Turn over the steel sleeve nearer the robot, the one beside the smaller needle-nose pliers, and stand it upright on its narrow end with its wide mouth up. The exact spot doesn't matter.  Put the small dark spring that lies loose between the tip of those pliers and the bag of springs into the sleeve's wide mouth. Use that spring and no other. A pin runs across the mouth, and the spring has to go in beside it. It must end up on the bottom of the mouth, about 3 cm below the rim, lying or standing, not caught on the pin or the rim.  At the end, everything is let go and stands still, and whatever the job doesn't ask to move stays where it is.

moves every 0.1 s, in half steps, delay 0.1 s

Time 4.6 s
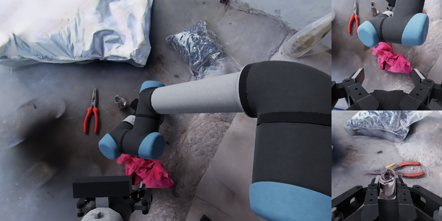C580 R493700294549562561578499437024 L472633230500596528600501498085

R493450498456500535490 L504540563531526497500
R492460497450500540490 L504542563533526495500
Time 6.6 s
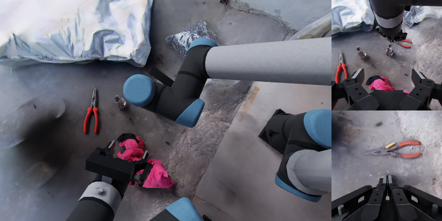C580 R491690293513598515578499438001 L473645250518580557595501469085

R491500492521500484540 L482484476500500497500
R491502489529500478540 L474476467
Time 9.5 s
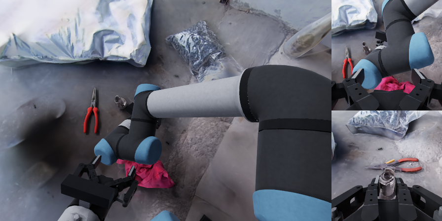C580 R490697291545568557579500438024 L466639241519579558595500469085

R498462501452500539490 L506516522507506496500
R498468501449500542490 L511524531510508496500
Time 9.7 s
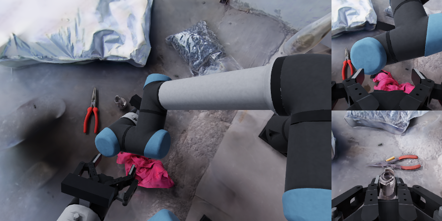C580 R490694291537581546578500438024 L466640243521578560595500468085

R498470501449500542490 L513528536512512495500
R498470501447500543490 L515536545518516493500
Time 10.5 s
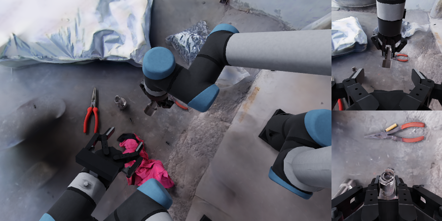C580 R489685291487598482579499438024 L472652261540560569587499450085

R498468501447500543490 L515532548516516491500
R498468501449500542490 L513528542513514491500
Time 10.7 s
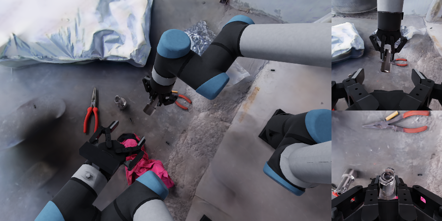C580 R489682291471588463579500438024 L473656267547553570584499445085

R498468501449500542490 L513526539512512492500
R498468501449502542490 L510522533509510492500
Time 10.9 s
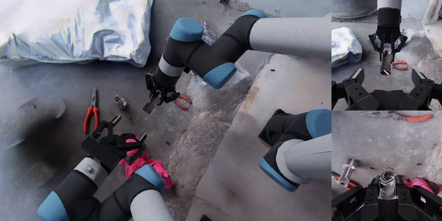C580 R489680291463580452579500438024 L474657269550550571582499443085

R498470501449502539490 L509520529509508495500
R500474503455502534490 L507516523507508496500
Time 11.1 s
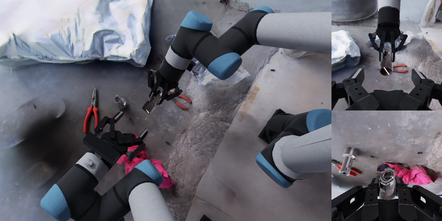C580 R489677291453566441578500438024 L475659272553547571580499441085

R500478503462500530490 L507514520507506496500
R500484503476500521490 L506510516505506496500
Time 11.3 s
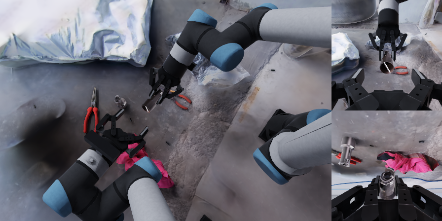C580 R489675291447551432579500438024 L475661274555545571579500439085

R500488503483500514490 L505508512
R500494503492500507490 L502504506
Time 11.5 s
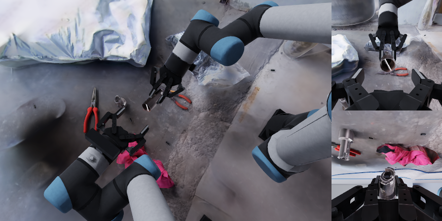C580 R489674291445546430579500438024 L476661274556544570578499438085

R498498504 L501502504
R498498504
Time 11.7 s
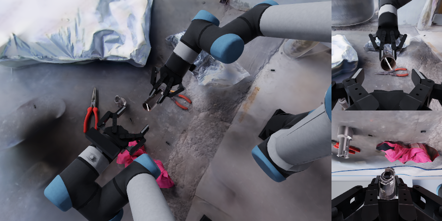C580 R489674291445545429579500438024 L476661275556544570578499438085

R498498504
R497498503
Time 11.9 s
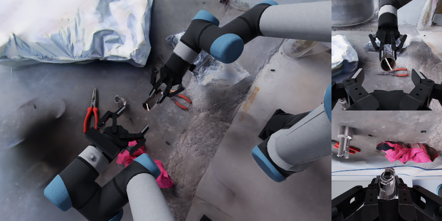C580 R489674291445544429579500438024 L476661275556544570578499438085

R497498503
hold
hold
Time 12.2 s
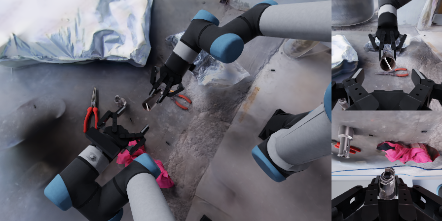C580 R489674291445544429579500438024 L476661275556544570578499438085

hold
L508508509
L514514519
L529526536
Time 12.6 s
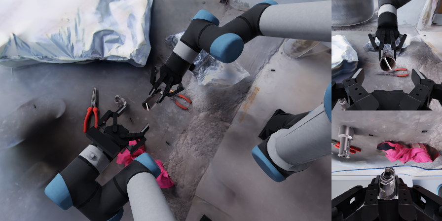C580 R489674291445544429579500438024 L478663277556544570578499438085

L538532547
L539532548
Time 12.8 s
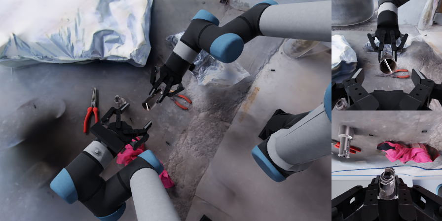C580 R489674291445544429579500438024 L480665280556544570578499438085

L534526542
L522518529
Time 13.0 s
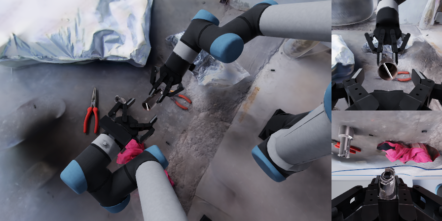C580 R489674291445544429579500438024 L484668285556544570578499438085

L516514521
L505506509
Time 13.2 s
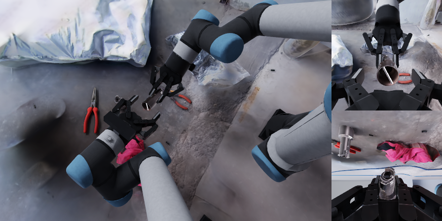C580 R489674291445544429579500438024 L485669286556544570578499438085

L503502503
hold
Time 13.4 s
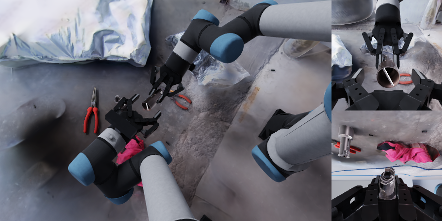C580 R489674291445544429579500438024 L485669287556544570578499438085

hold
L500498500503500500460
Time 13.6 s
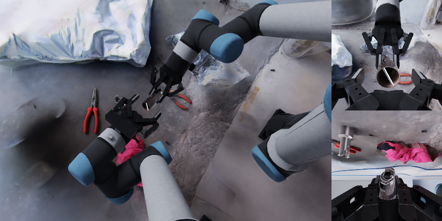C580 R489674291445544429579500438024 L485669287556544570578499438085

L500498500503500500460
L500500500500500500460
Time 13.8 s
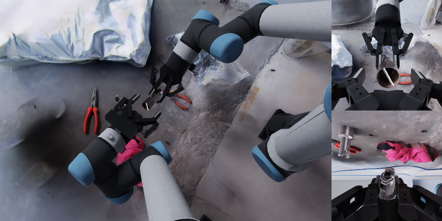C580 R489674291445544429579500438024 L485669287556543571578500438066

L499500498500500500460
L499500498500500500460
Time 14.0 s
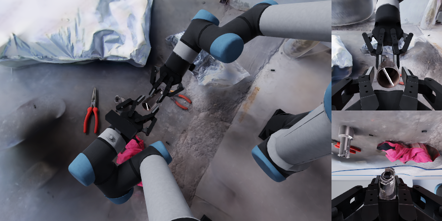C580 R489674291445544429579500438024 L485669287556544570578500438038

L500498500500500500460
L500500500500500500463
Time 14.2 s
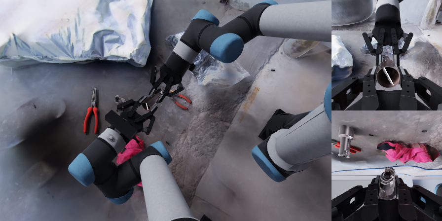C580 R489674291445544429579500438024 L485669287556544570578500438037

L500500500500500500464
L500500500500500500464
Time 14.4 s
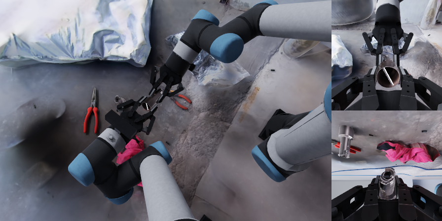C580 R489674291445544429579500438024 L485669287556543570578500438037

hold
hold
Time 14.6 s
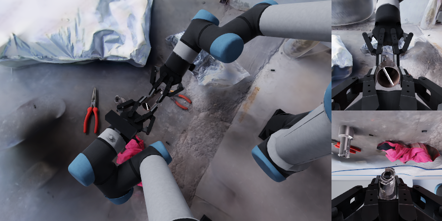C580 R489674291445544429579500438024 L485669287556544570578500438037

hold
hold
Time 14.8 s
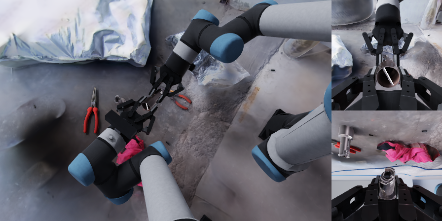C580 R489674291445544429579500438024 L485669287556544570578500438037

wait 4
R500500500500500500526
R501500502500500500526
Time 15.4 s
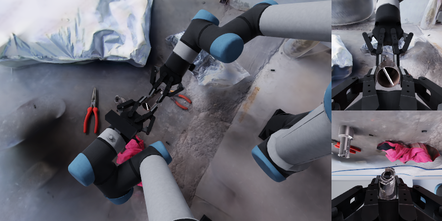C580 R489674291445544429579500438028 L485669287556544570578499438037

R510492512500500500526
R520486523500500500518 L500500500498502501490
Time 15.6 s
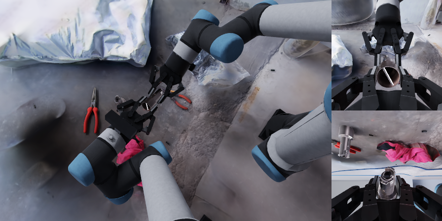C580 R489674291445544429579500438045 L485669287556544570578499438037

R536476548507486496505
R548474564513474491500
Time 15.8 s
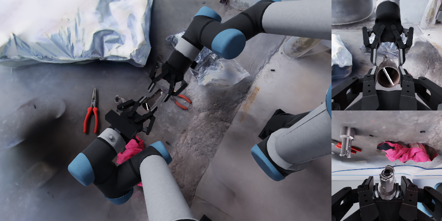C580 R493671296448546428581500442050 L485669287556545569578499437037

R548486567525448486500 L500502500497504505490
R540504555534432484500 L500504500492506507490
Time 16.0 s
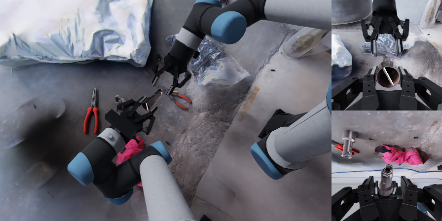C580 R497670301457552426587500450050 L485670287556545569578499437037

R528518545541420486500 L500512497480518520490
R525520542543420489500 L499518498471526528490
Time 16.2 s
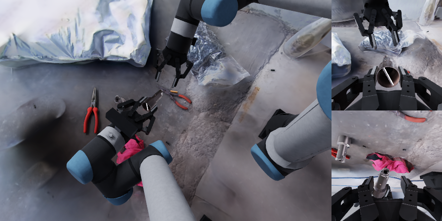C580 R500672307484566426598500480050 L485671286557554562574499433037

R521522537544422496500 L499524496463536543490
R521522537543420500500 L497528497461538547490
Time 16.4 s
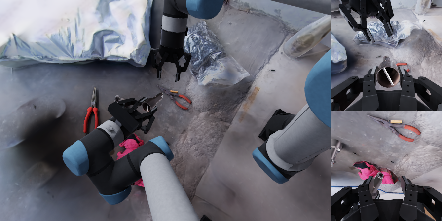C580 R501673310499573432600500498050 L485673286556564552568499427037

R520522538543420507500 L498528494462542551490
R520522541542420511500 L496528495464542553490
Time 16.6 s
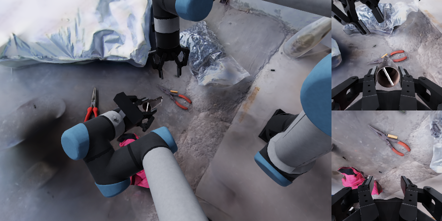C580 R503675313513582444597500523050 L485676286550578536559500419037

R520522541540422518500 L496526495469542556490
R518520540537420521500 L495526497472540556490
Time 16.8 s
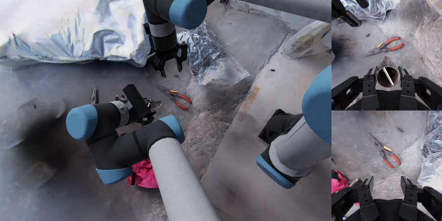C580 R505678318521591463586501552050 L484680285536591518545500411037

R517518538534420527500 L495526497478538554490
R517518538533420529500 L495526497481534551490
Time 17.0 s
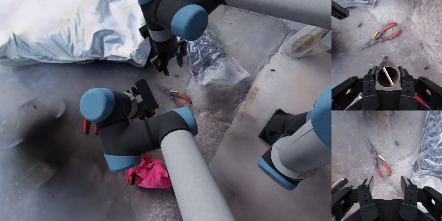C580 R506679321522594475574500567050 L484682285525596510537500407037

R519524537527422535500 L496534498487530546490
R516528537524422537500 L497542497487526540490
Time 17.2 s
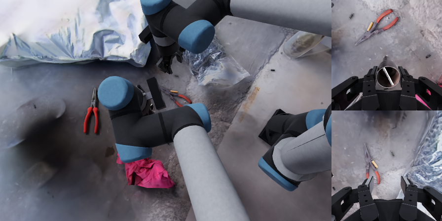C580 R508681325516598489555500583050 L483684285511599504527501404037

R509556526515434532500 L499554496493518525490
R503578516511446528500 L500558497496510511490
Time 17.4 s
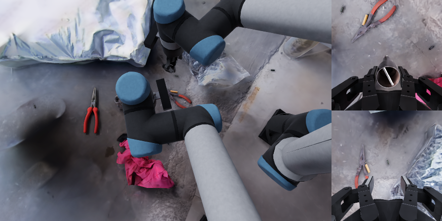C580 R509685328506600498535500594050 L483689285500600501521500402037

R499588498505470515500 L500548497
R498580491502488506500 L500534497
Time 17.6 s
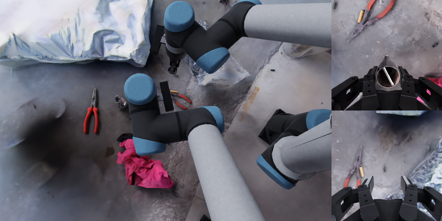C580 R508693329499600501522500597050 L483694285500600501520501402037

R496560490 L500518494
R498544491 L500510494
